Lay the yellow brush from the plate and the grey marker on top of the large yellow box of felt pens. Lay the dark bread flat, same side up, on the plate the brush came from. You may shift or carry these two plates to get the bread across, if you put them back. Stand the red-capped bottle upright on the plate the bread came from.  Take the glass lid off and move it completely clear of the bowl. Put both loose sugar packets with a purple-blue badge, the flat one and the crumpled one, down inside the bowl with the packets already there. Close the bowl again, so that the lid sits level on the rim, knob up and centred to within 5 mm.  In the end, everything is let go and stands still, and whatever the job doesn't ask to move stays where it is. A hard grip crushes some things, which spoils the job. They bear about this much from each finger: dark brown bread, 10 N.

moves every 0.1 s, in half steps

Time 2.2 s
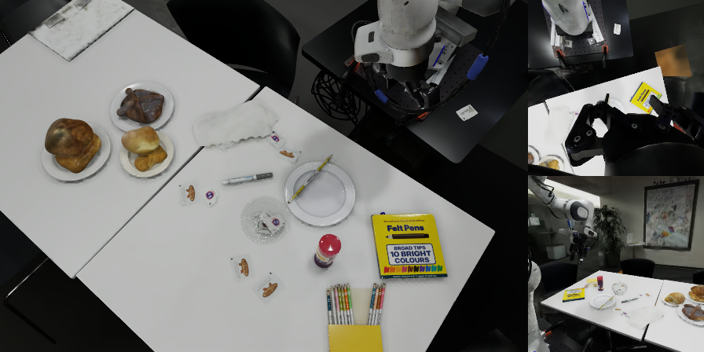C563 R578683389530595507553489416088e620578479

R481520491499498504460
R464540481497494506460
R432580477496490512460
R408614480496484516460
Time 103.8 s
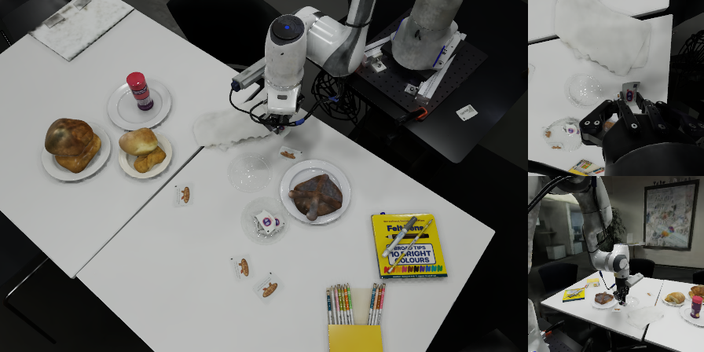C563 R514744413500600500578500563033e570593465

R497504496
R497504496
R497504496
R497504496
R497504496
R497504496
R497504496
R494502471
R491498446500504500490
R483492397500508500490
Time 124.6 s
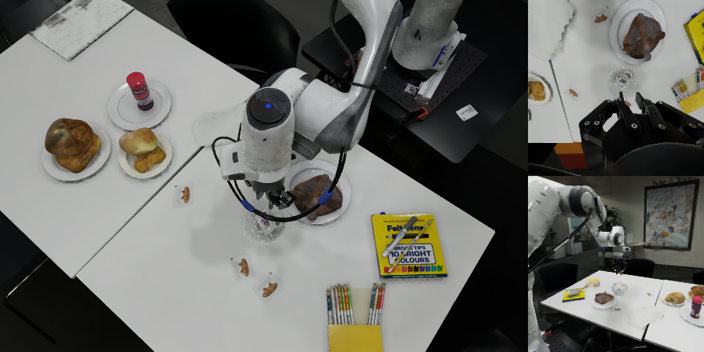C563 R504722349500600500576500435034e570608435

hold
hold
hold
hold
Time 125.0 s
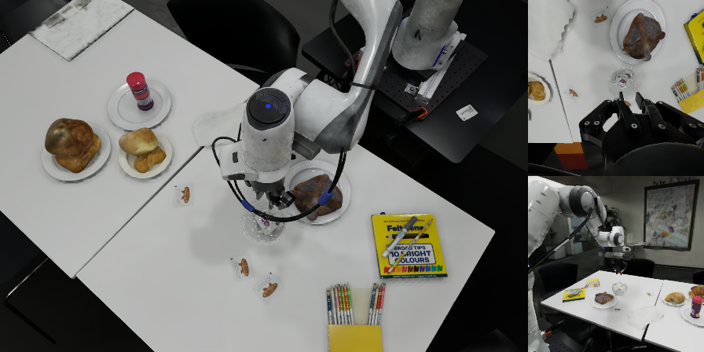C563 R504722349500600500576500435034e570608435

done
